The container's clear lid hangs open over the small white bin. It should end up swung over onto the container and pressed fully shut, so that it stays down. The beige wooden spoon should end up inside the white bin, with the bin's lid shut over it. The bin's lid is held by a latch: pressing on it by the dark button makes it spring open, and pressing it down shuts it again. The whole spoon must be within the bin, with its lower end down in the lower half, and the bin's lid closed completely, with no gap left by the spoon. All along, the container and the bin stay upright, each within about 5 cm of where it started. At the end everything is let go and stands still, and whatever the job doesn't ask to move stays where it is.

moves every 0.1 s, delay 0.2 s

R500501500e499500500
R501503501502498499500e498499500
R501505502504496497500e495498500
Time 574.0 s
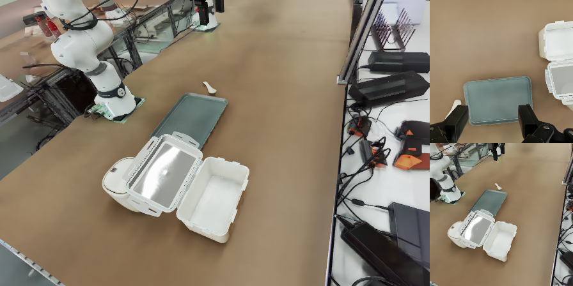C549 R494553403496600500451498413064e388498448

R502508503506494495500e491497501
R501510504507493493500e487496503
R502511505507492491500e485496503
R502512503508492489500e483495504
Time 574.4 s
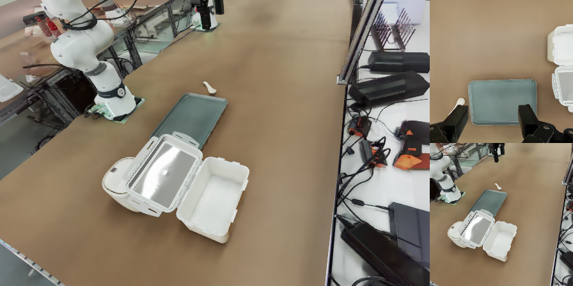C549 R495555403501600507458506410064e387498448

R501512502509492487500e482495504
R501512499508492485500e481496505
R500512497507493484500e480496507
R499511495506494482500e479496508
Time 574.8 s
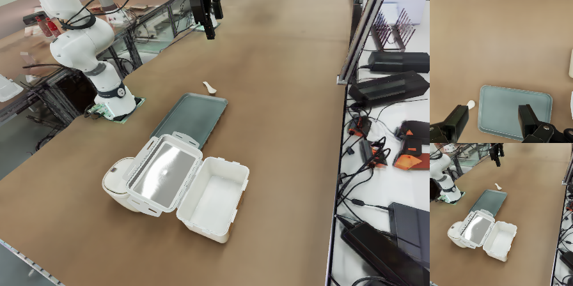C549 R496560404516597519472523407064e380496450

R497511490505496481500e479497509
R494512485502499480500e478497511
R491513481500500480500e478498512
R486514477498502480500e478498513
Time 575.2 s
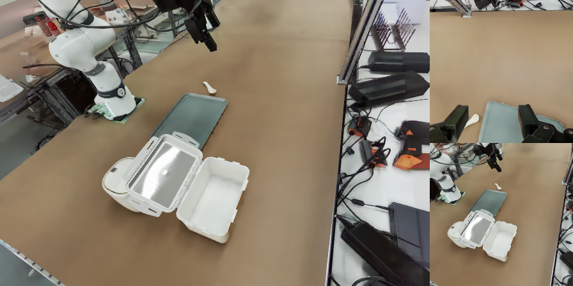C549 R495565400539588528487536407064e372495453

R481515472496505481500e480499514
R474518468494508483500e480500516
R468521468492509486500e481501516
R462524468491510488500e482501516
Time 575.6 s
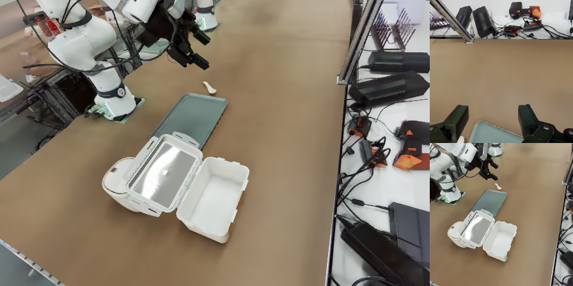C549 R489571388563575522492534406064e364494458

R456526469491511491500e483502517
R450530471490512494500e485503518
R447532475490513496500e486503518
R446533481490513499500e487503517
